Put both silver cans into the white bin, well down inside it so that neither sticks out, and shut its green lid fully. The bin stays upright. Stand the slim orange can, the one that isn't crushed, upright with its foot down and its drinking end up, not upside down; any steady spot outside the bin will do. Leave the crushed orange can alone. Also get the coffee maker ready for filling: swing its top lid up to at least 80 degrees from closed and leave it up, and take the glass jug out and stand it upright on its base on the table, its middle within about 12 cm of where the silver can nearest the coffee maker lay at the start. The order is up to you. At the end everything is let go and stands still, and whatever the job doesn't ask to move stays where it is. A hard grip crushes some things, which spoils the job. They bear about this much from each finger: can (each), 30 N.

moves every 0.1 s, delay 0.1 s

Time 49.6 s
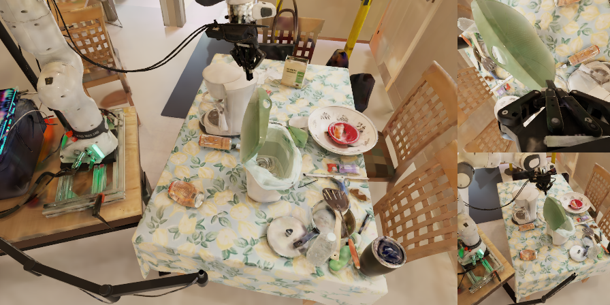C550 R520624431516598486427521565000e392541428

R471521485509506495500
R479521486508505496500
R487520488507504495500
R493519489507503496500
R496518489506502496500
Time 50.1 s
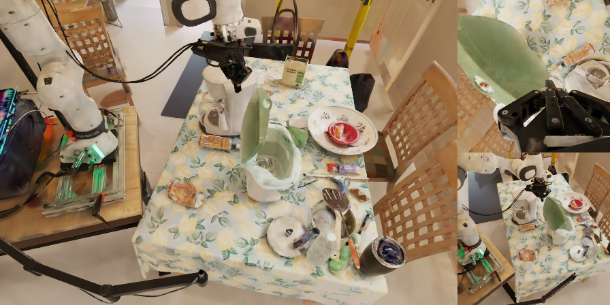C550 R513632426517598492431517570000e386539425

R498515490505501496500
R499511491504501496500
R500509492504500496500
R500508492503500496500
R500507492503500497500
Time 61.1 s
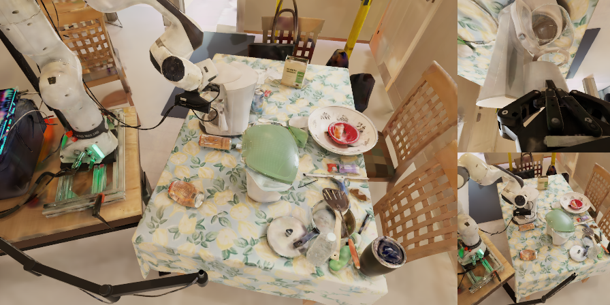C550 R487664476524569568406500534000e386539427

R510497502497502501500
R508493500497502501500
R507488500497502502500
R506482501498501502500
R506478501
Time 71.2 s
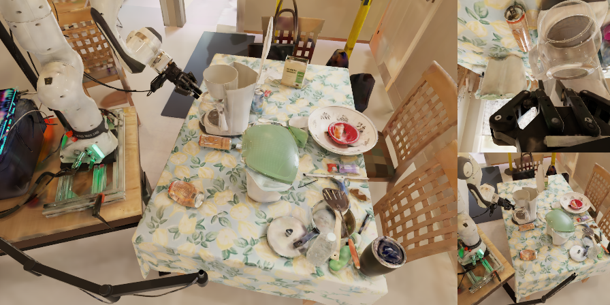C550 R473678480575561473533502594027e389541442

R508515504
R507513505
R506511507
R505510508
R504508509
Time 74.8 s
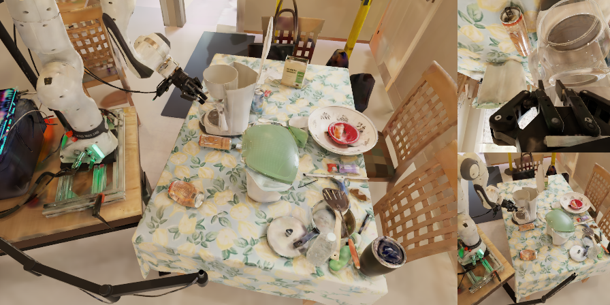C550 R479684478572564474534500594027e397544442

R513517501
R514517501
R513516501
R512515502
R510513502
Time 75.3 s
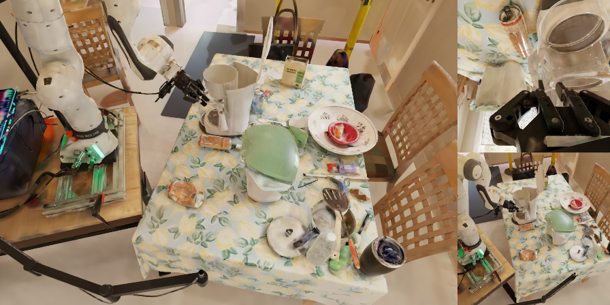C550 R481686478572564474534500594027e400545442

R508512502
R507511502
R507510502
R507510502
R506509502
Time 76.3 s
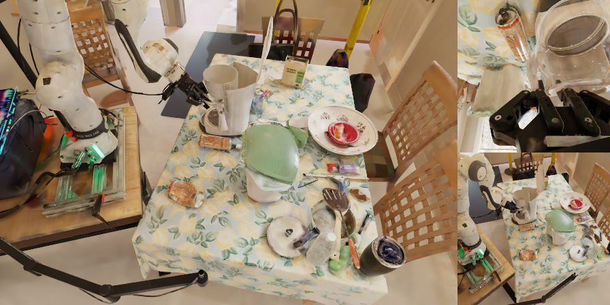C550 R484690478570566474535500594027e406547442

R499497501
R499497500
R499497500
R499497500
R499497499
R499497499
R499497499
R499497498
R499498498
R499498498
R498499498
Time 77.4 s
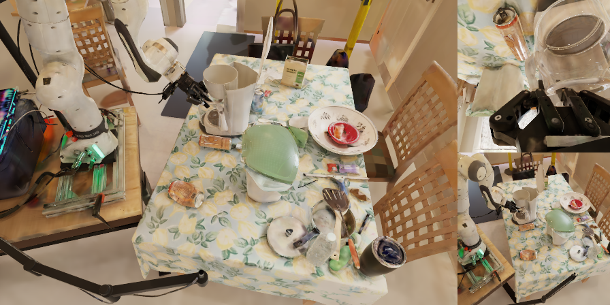C550 R484689479571566474534500594027e405547442

R498500498
R498500498
hold
hold
hold
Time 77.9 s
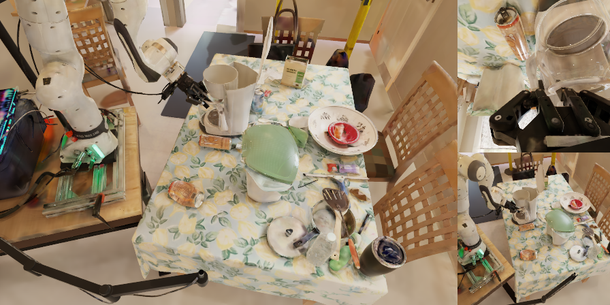C550 R483689478571566474534500594027e405546442

hold
hold
R500501500500500500473
R500500501500500500473
R500500500500500500476
R500501500500500500485
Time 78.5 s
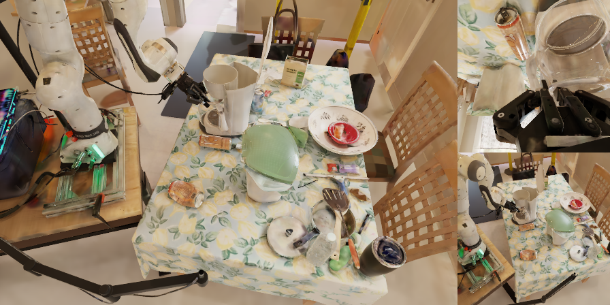C550 R483689478571566474534500594007e405546442

R500501500500500500494
R500501500500500500495
R500501500500500500495
R500501500500500500495
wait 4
R486501497
R471500494
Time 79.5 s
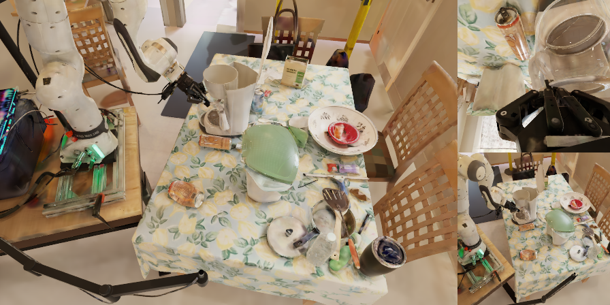C550 R483689478571566474534500594005e404546442

R471500494
R462498491
R457494488
R465493490
R470481480499503500496
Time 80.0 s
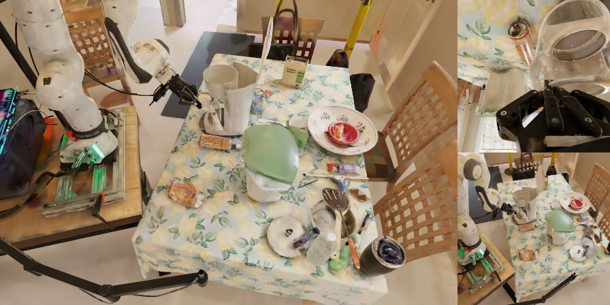C550 R471690475570567474534500594005e398544442

R477468471499505499496
R491465462499508498496
R503463456498509497496
R512467452497511498496
R518475451497512499496
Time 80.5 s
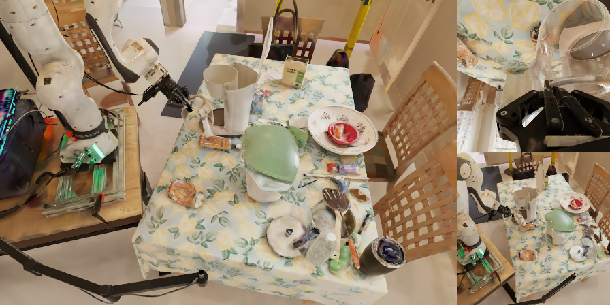C550 R466685462566567466545501589005e387540438

R521482452498512500496
R522487453498511500496
R517489466498508500496
R519490467498508500496
R521489466498508500496
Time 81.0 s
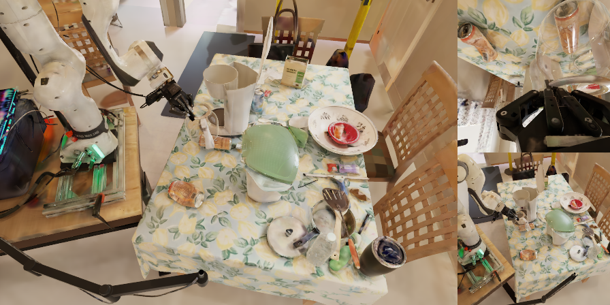C550 R470683446560567456557502582005e384539435

R525489460498510500496
R524489468498508500496
R525492467497509501496
R526495465497510501496
R528498460497513502496
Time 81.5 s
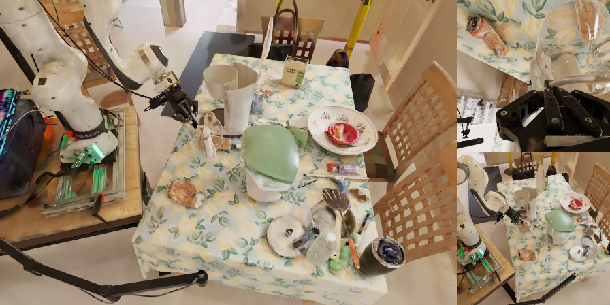C550 R474681433554567449567503574005e386539433

R525499467497510502496
R525505467496509502496
R526511465496508502496
R528515460496508501496
R526512469496505501496
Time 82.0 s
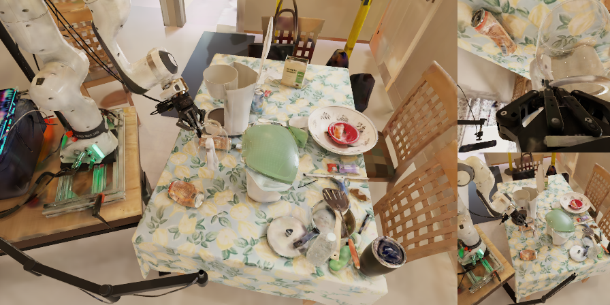C550 R480684420545568442577504564005e394541431

R525519473496504500496
R523523479496504499496
R522526482496504499496
R521523484497503499496
R519521488497502499496
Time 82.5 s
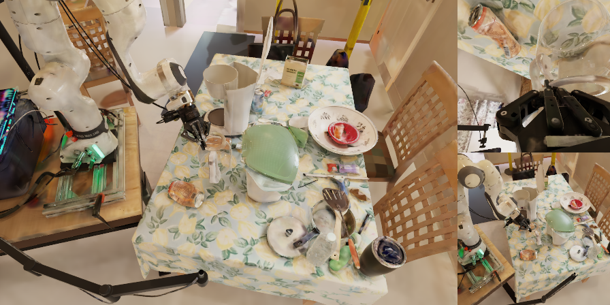C550 R483692413540568439580507560005e404545429

R518517490497501498496
R516514492497500498496
R515511493496500498496
R514508493496500498496
R514506493496500497496
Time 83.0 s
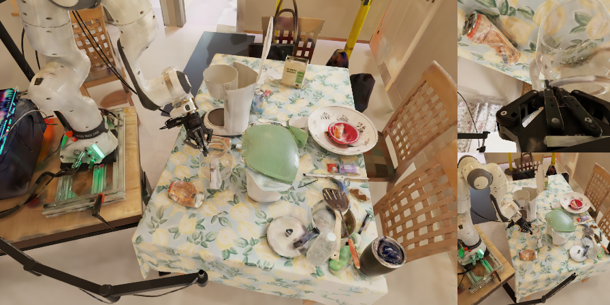C550 R484699412539568438581507559005e412549428

R514505494497500497496
R514505494497499497496
R514504494497499498496
R512504494497499498496
R511503495497500498496
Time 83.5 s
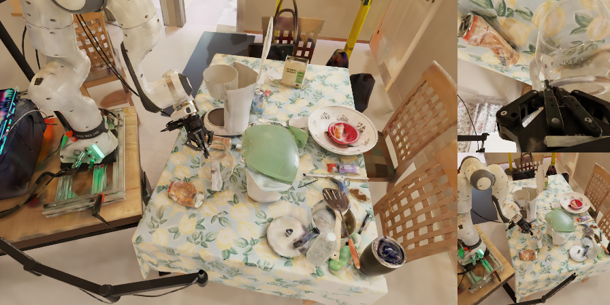C550 R485701411540568438581507559005e415550428

R510503495497500498496
R510503495497500499496
R510503496497500499496
R509503496497500499496
R506503498
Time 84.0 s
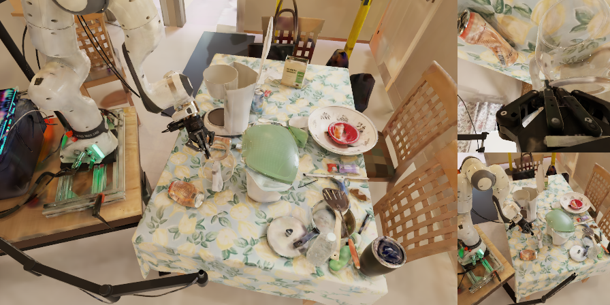C550 R487701410540566437581507559005e416551428

R503503500
R500504501
R499504502
R499504502
R499504502
R499504502500500501526
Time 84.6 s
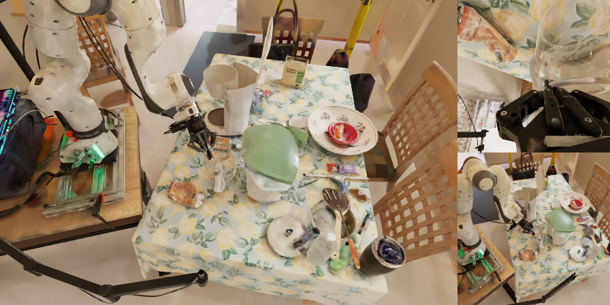C550 R488701410541565436581507558005e417552428

R499504502500500501526
R499504502500500501524
R499501501500500500515
R499498500500500500506
R499496500
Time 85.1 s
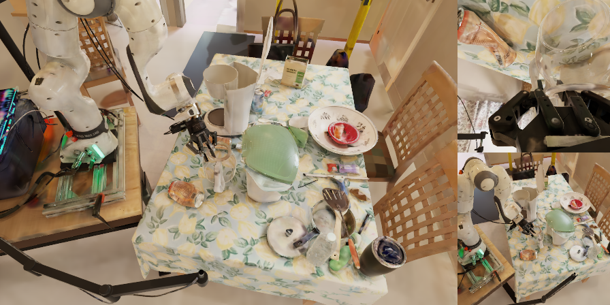C550 R488703410540566436581507558031e419553429

R499496500
R499496500
R499496500
R499496499
R499496499
R499496499
R499497500
R498498500
R497499500
R497500500
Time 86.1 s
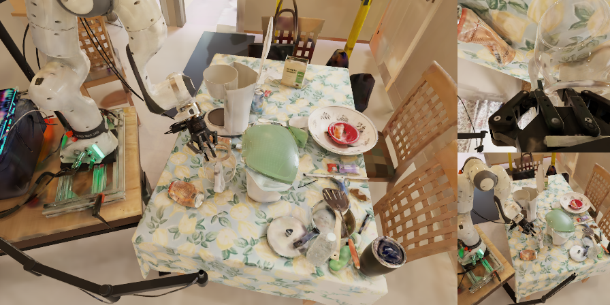C550 R488702410541565436581507558031e418552429

R497500500
R498500500
hold
hold
hold
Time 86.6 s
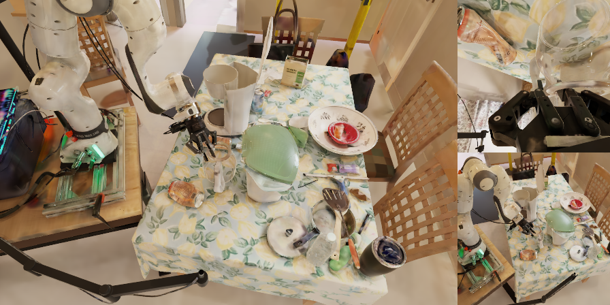C550 R488702410541565436581507558031e417552429

hold
R495491510502500500500
R490482519
R488470531508499501500
R488462540514499502500
R494463540518496505540
R499467537519494508540
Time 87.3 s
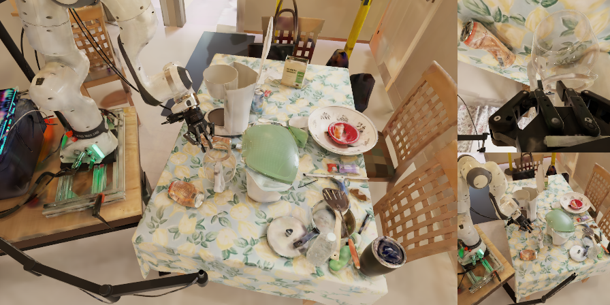C550 R485696419539572442581504558032e410547430

R503480532517489511540
R506493528514486513535
R507506524511484514526
R507515523509482514518
R510521524508481514509
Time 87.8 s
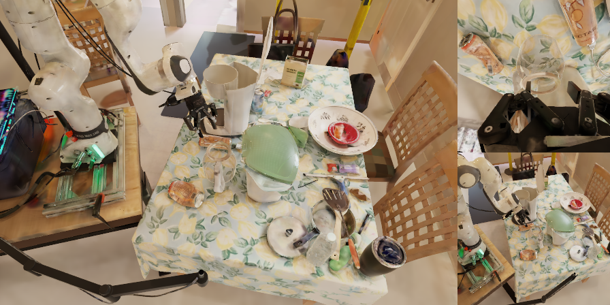C550 R486689433535586462571502571071e399543429

R512526524508480514500
R513532525508480515500
R513537525508480514500
R512541526509480514500
R510543527510480514500
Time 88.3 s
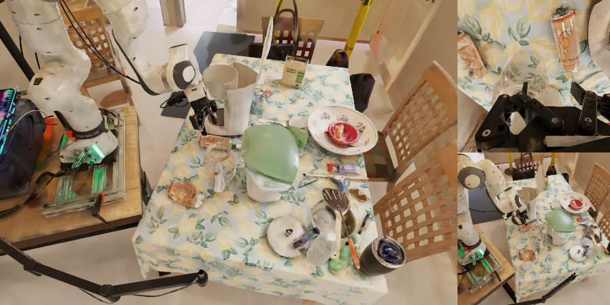C550 R487694442527594478550506587077e405545428

R509544527511481513500
R509541525511483511500
R508537522511486509500
R507533518510489508500
R506528516509492506500
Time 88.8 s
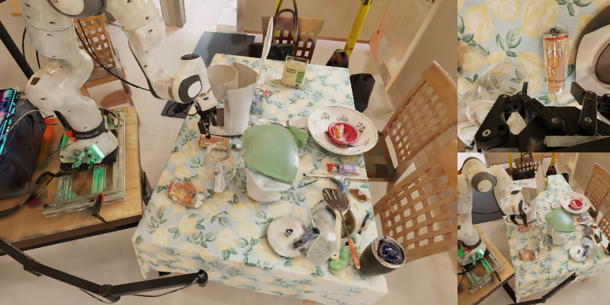C550 R487706450517598492529502596077e417551424

R506524514508494505500
R506521513507495504500
R506518512506496504500
R506517512506496504500
R505517512506496504500
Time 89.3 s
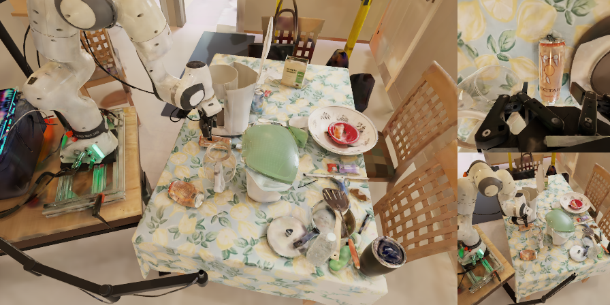C550 R487711453512599500520497598077e423556420

R505516510506497503500
R505514508505499502500
R505512507504500502500
R505509507503500501500
R505508506503500501500
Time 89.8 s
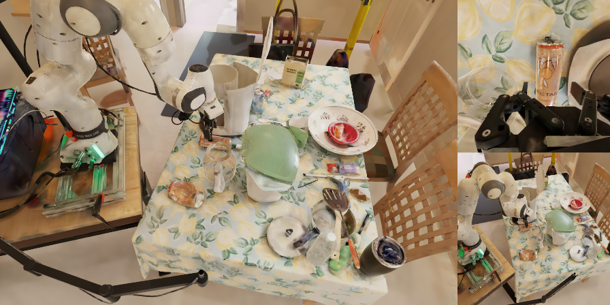C550 R487713454510599503517495598077e425558418

R505507506503501501500
R505507505503501501500
R504507504
R503506503
R502504502
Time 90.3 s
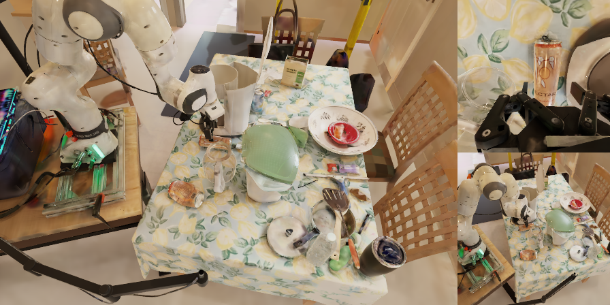C550 R488715455509599505517493598077e426559417

R501501501
hold
R499498500
R499498499
R499498499
R499498499
R499498499
R499498499
R499498499
R499498499
R499498499
R499498499
R499498499
R498499499
R498499499
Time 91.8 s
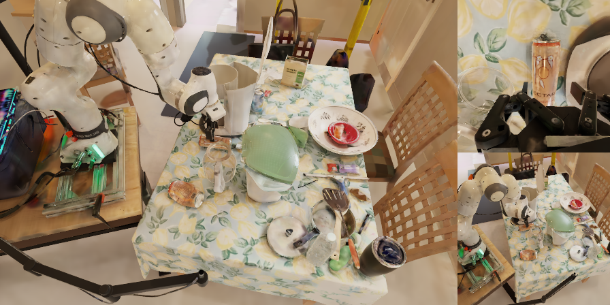C550 R489715456509599506518493598077e427561416

R498500499
hold
hold
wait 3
R500510501499500498494
R500520501499500496494
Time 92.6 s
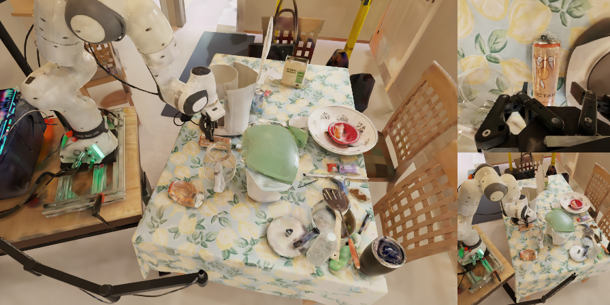C550 R488715456509599506517493598075e428561418

R500519502499500497495
R499524505500501497500
R501526506500501497500
R503527504500501497500
R504528505500501497500
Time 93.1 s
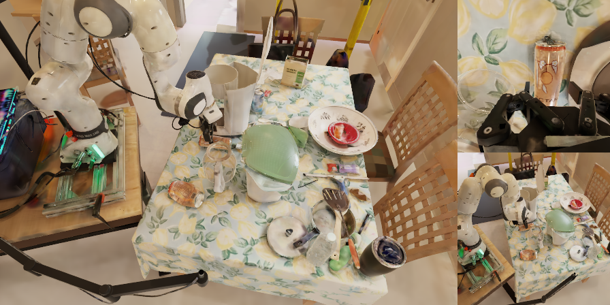C550 R487720455514599504516493598070e430562424

R506526505
R506525504500501498500
R505524503499501498500e517522531
R505521502
R504521502
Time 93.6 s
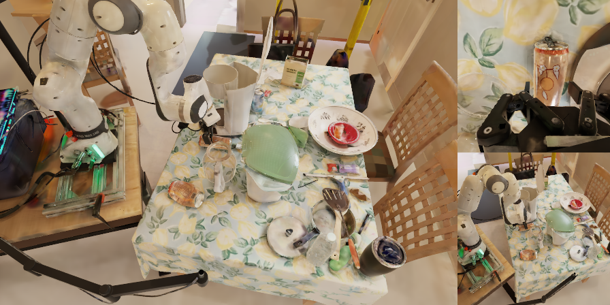C550 R488724456518598504517493598070e433566433

R504522502
R503522501
R502520500
R502518500
R502515500
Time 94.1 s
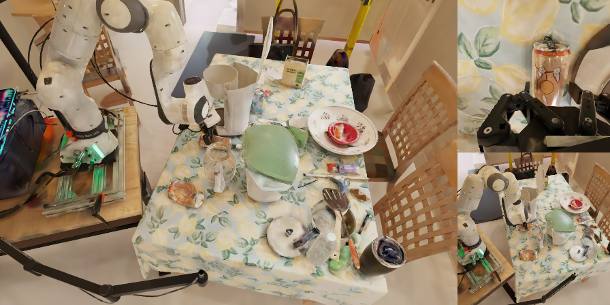C550 R488727457519598503517493598070e434568438

R501514500
R501513500
R501514500
R501513500
R501510501
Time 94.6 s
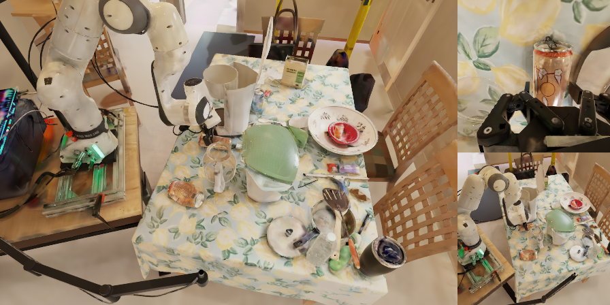C550 R488728457518598503517494598070e435569439

R501505501
hold
R501498500
R500497500
R499497500
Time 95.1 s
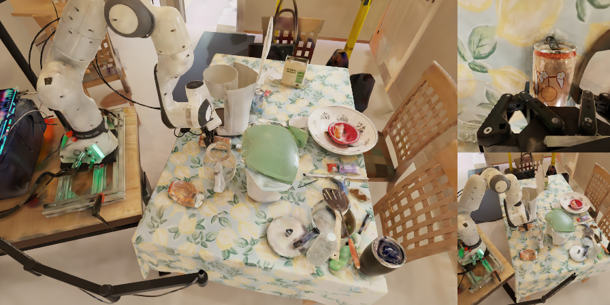C550 R489731457518598503517494598070e437572439

R499497500
R499497500
R499497500
R499497500
R499497500
R499497500
R498498500
R498498500
R497499499
R497499499
R498499499
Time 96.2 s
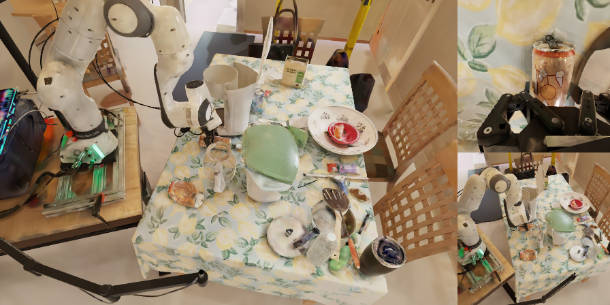C550 R489730457518598503517493598070e437572439

hold
hold
hold
hold
hold
R500501499500500500487
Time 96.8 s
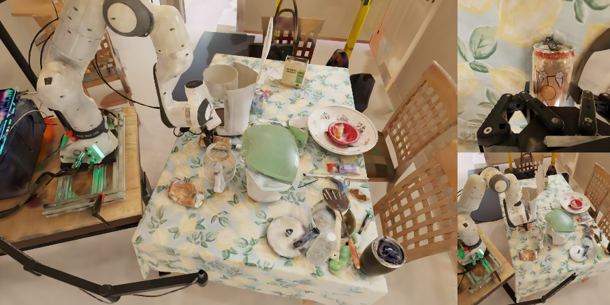C550 R489730457518598503517493598070e437571439

R500501499500500500487
R500501499500500500489
hold
hold
hold
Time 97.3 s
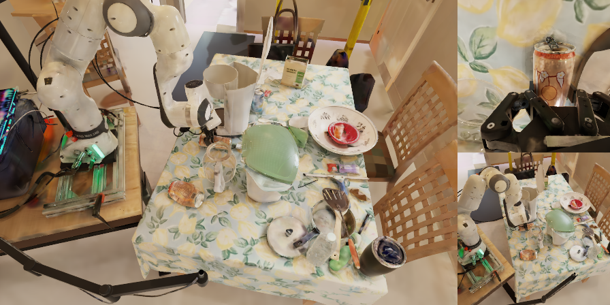C550 R489730457518598503517493598057e437571439

hold
hold
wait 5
R500488502
R500475502
R500459501
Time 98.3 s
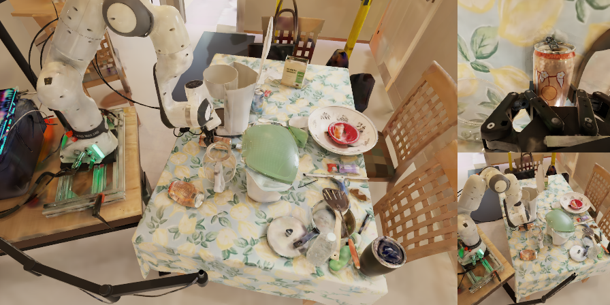C550 R489730457518598504517493598057e436570438

R500446497
R498454494
R494468492
R492484494498498501500
R492493497498498502500
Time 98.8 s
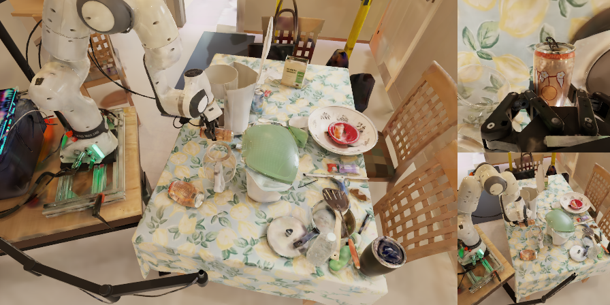C550 R490717457520598505518491598057e429561427

R495497498
R498497498
R499496498
R500496498
R500497498
